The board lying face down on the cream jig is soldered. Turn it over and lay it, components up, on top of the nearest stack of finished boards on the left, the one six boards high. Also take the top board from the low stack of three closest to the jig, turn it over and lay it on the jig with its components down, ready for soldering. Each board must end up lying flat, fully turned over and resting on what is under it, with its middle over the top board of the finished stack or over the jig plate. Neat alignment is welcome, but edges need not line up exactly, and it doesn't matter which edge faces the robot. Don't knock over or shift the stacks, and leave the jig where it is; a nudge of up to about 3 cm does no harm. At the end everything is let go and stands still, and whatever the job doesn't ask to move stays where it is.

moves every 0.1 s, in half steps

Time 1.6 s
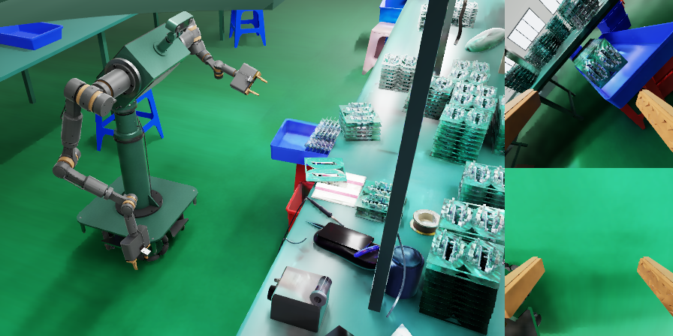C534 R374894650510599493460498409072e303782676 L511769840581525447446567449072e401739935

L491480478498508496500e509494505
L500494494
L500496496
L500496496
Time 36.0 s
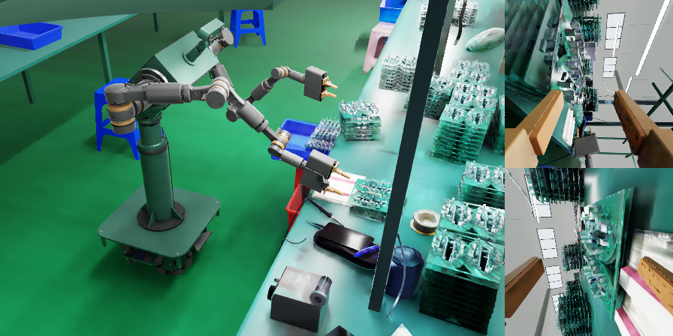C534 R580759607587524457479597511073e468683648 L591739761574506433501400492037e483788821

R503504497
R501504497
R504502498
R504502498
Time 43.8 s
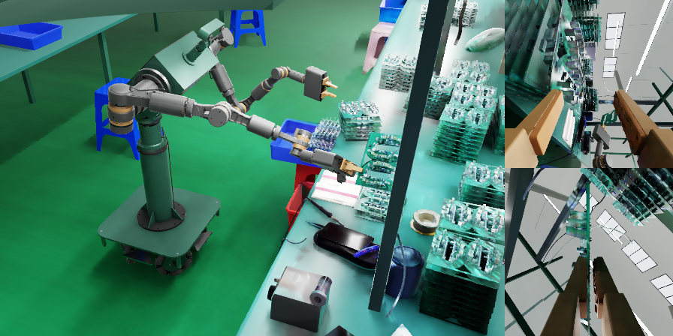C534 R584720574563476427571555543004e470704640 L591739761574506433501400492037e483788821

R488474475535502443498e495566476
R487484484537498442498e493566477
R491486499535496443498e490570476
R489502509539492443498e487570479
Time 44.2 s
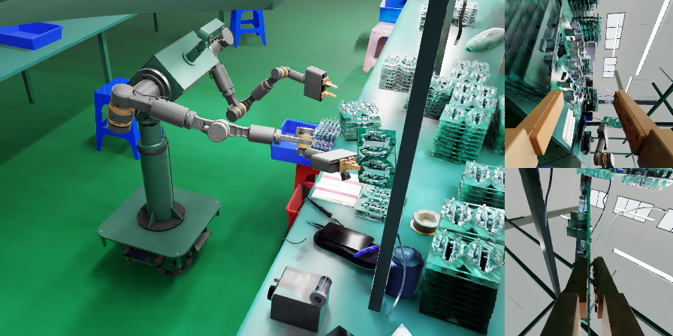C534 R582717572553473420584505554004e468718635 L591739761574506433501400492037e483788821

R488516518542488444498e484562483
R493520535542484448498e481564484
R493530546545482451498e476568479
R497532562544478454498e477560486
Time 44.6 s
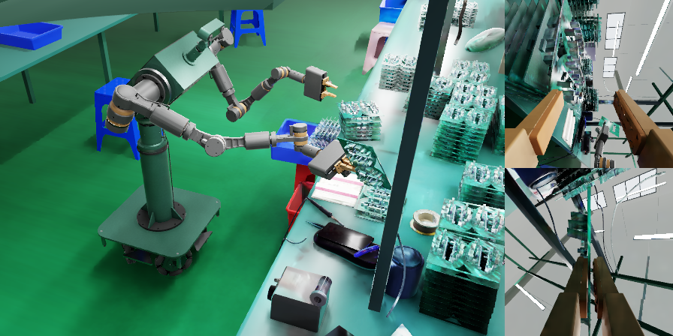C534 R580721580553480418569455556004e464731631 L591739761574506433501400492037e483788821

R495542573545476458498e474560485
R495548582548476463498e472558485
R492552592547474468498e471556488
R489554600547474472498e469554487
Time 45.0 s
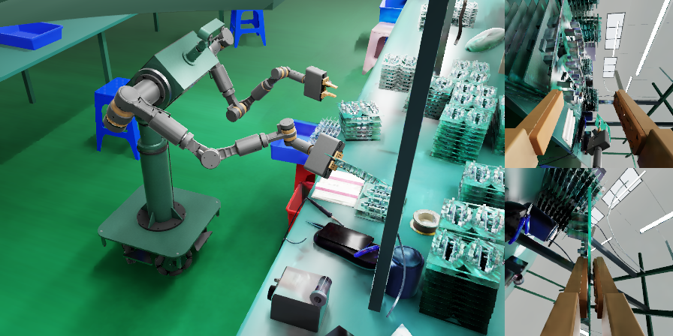C534 R579730595562491422545423545004e459742629 L591739761574506433501400492037e483788821

R484556604545474477498e468552489
R479554608544472480498e468548489
R473552608543474484498e468544489
R470548605541476490498e471538492
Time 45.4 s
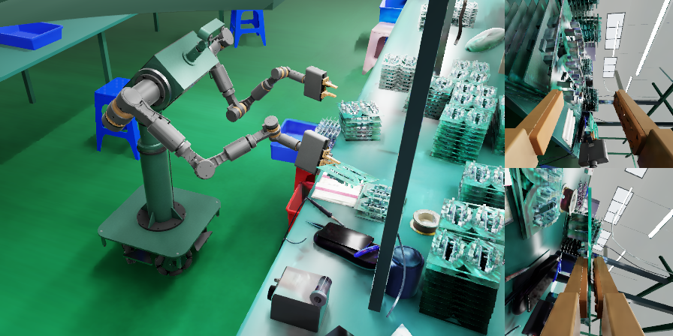C534 R573743620578508438524405518004e451753626 L591739761574506433501400492037e483788821

R468544602536476492498e474534494
R467538593532480493498e474530494
R465534583529482497498e477526496
R469528571523484499498e481522495
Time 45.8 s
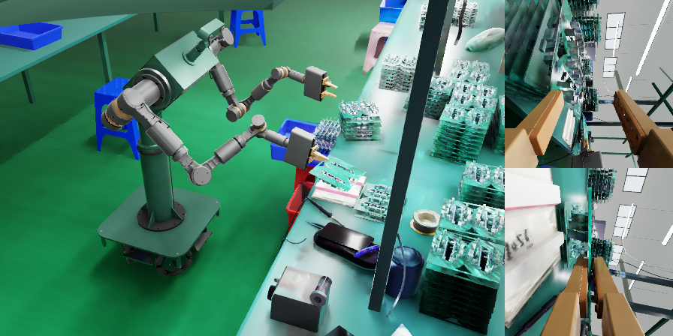C534 R566751639586518453519402498004e446759625 L591739761574506433501400492037e483788821

R473522556519488499498e485516495
R480514541513490501498e488512498
R488508524507494501498e493508499
R495504509e497502499
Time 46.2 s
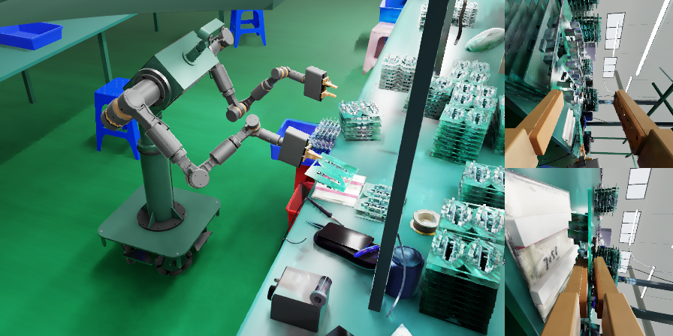C534 R563755647589522459520402490004e444762625 L591739761574506433501400492037e483788821

hold
hold
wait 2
R514518498499496498498e496502495
R537552491499488498498e492504486
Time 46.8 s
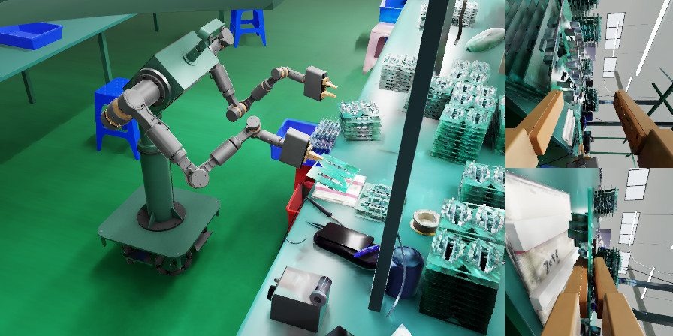C534 R565757647590521462519402491004e444762624 L591739761574506433501400492037e483788821

R538564487499488503498e491504484
R516534487e497502493
R502508495
hold
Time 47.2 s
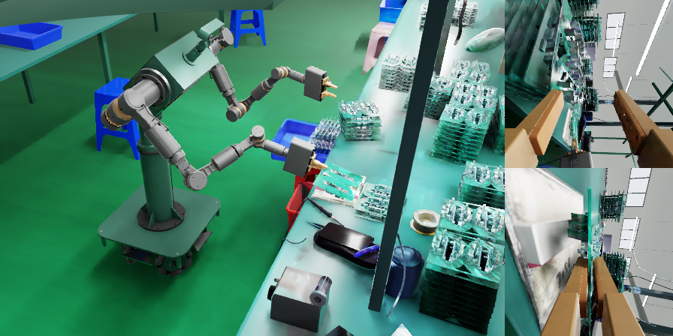C534 R568764645591522465520402492004e442762622 L591739761574506432501400492037e483788821

hold
hold
R500502500501500497514
R500506500501500497511
R498502501500500500518
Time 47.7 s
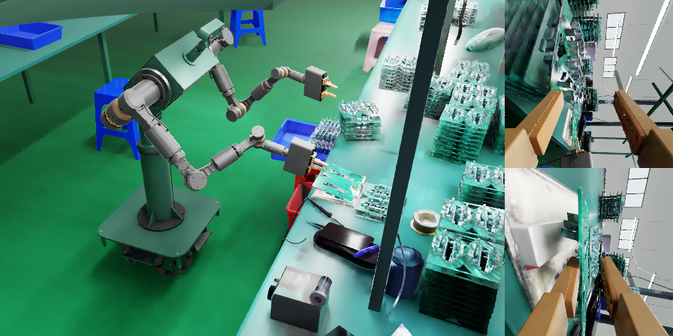C534 R569764645591521465519402492018e442762622 L591739761574506432501400492037e483788821

R498502501500500500512
R498500501500500500519
R498500501500502500513
R500500500500502500519
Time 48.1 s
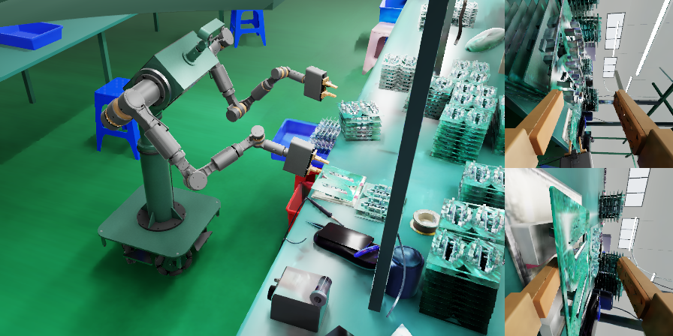C534 R568764645591521465520402492040e442763623 L591739761574506432501400492037e483788821

R500502500502500499513
R497500499501500497519
R498500501500500500513
R496500502500500500506
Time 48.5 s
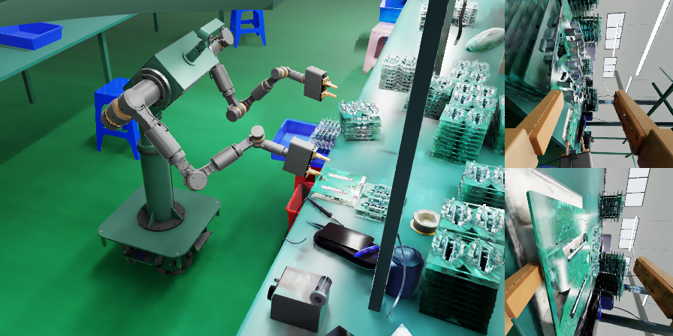C534 R568764645591521465519402492066e442763623 L591739761574506432501400492037e483788821

R494500502
R485500506
R481500506
R481500506
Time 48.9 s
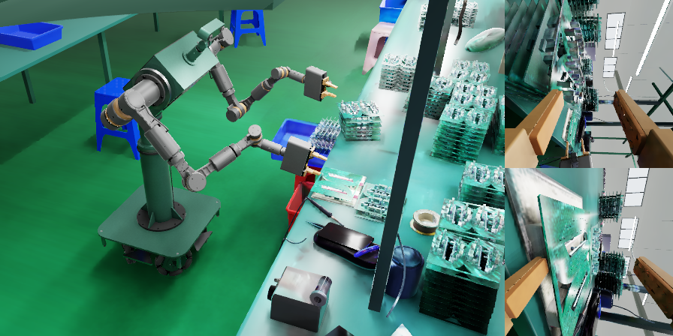C534 R565763646591521465519402492066e441764623 L591739761574506433501400492037e483788821

R483500507
R487500505
R485492506
R481484506
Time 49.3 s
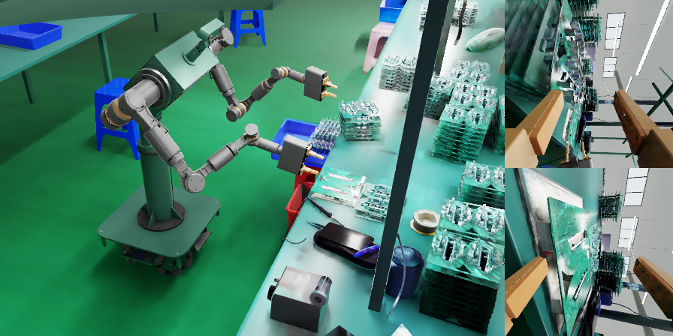C534 R562762647591520464519402492066e440765622 L591739761574506433501400492037e483788821

R483486507
R489482505
R493476503
R496478502
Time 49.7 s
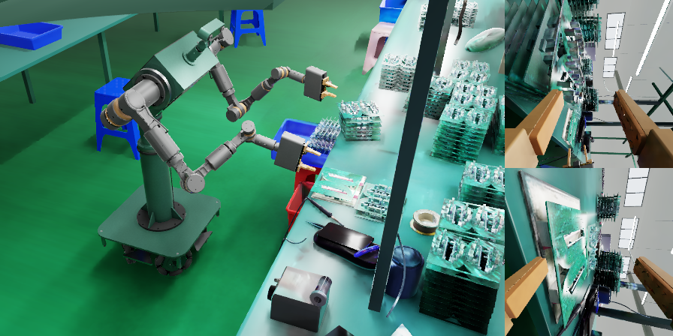C534 R560759649591521465519402492066e440765622 L591739761574506433501400492037e483788821

R497488499
hold
hold
hold
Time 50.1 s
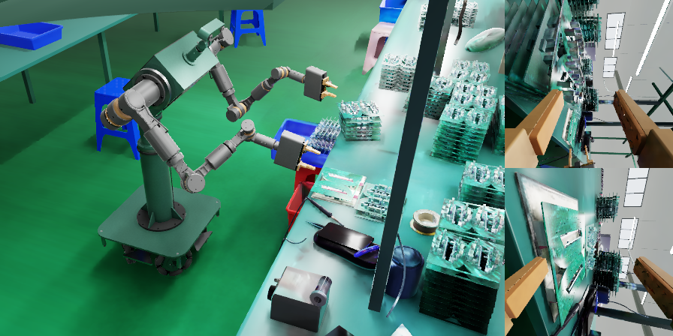C534 R559758649591521465519402492066e440764621 L591739761574506433501400492037e483788821

hold
hold
hold
hold
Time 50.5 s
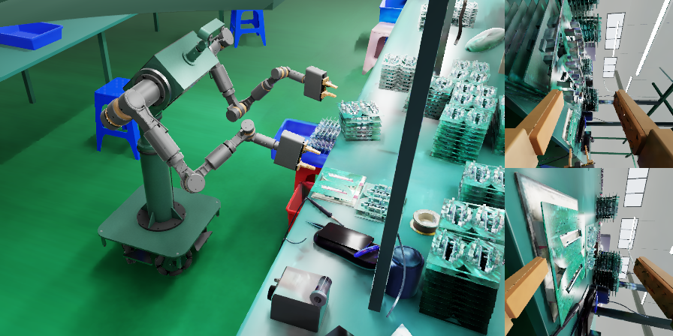C534 R559758649591521465519402492066e440764621 L591739761574506433501400492037e483788821

hold
hold
hold
hold
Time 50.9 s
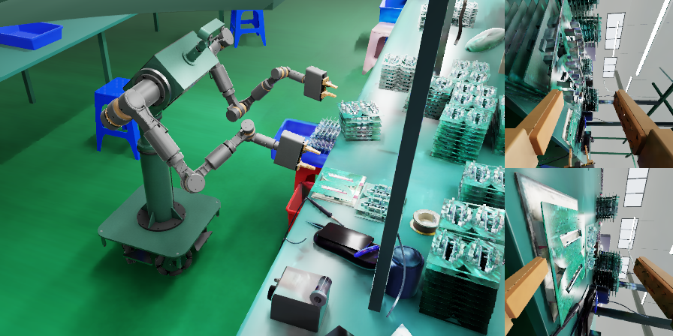C534 R559758649591521465519402492066e440764621 L591739761574506433501400492037e483788821

hold
hold
hold
hold
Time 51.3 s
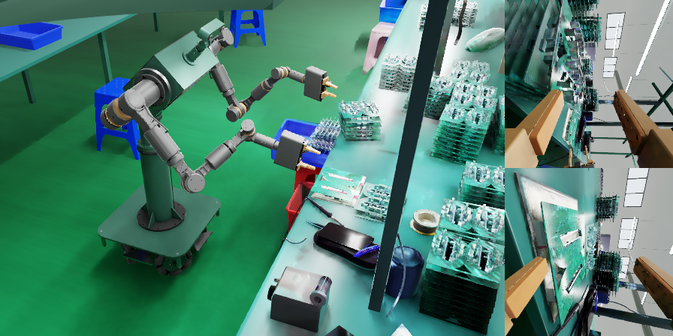C534 R559758649591521465519402492066e440764621 L591739761574506433501400492037e483788821

done
